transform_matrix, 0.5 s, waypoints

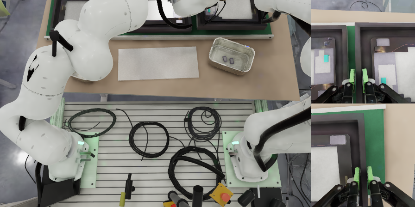R 596 -474 101, 31 -1 -95, -2 -100 0, 11. L 598 -182 98, 49 -2 -87, -2 -100 1, 12. Camera -144 10 973, 31 0 -95, 0 -100 0
right matrix: 0.950 -0.018 0.310 0.596 -0.015 -1.000 -0.009 -0.474 0.310 0.004 -0.951 0.101; gripper: 0.011
left matrix: 0.871 -0.025 0.490 0.598 -0.015 -1.000 -0.024 -0.182 0.491 0.014 -0.871 0.098; gripper: 0.012

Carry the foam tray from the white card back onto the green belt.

right matrix: 0.949 -0.017 0.314 0.614 -0.015 -1.000 -0.008 -0.497 0.314 0.003 -0.949 0.062; gripper: 0.000
left matrix: 0.868 -0.019 0.496 0.618 -0.016 -1.000 -0.011 -0.203 0.496 0.002 -0.868 0.060; gripper: 0.000
